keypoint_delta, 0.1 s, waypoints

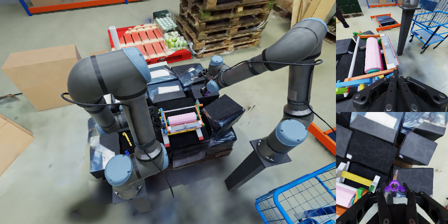R 284 917 877, -2 100 7, 82 -2 57, 55. L -35 929 579, 69 72 -3, -4 -1 -100, 0. Camera 1146, -1 79 61, 100 1 0

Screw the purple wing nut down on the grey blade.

R499498494534499520465501479 L501499499499502501499501501
